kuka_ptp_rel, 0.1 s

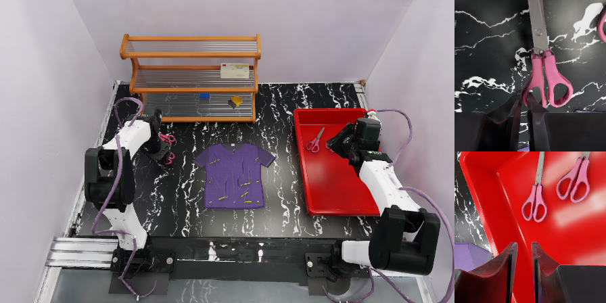R joints -6 78 49 -11 -5 32, 380 -315 139, 78 -1 -63, -37 -82 -44, 16. L joints -1 107 75 -52 -9 -58, 346 293 44, 12 15 -98, 84 -54 2, 7. Camera -142 32 947, 51 2 -86, 2 -100 -1

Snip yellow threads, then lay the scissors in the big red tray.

R: PTP_REL {A1 2.41, A2 -1.83, A3 -0.84, A4 -0.88, A5 1.05, A6 1.04}
R: GRIP(16.0)
L: PTP_REL {A1 -0.59, A2 -1.09, A3 -0.63, A4 -0.54, A5 0.50, A6 1.65}
L: GRIP(0.0)
